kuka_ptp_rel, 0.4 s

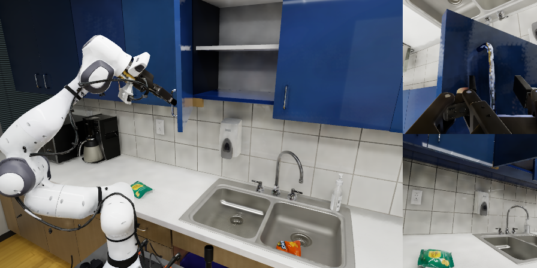R joints -50 -75 7 -126 14 103 -8, 230 -99 676, 64 -45 -62, 58 82 0, 51. Camera -575 -641 837, 85 44 -29, 46 -89 0

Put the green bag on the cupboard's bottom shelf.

PTP_REL {A1 -0.19, A2 0.02, A3 -0.03, A4 -0.01, A5 0.15, A6 0.00, A7 -0.16}
GRIP(49.9)
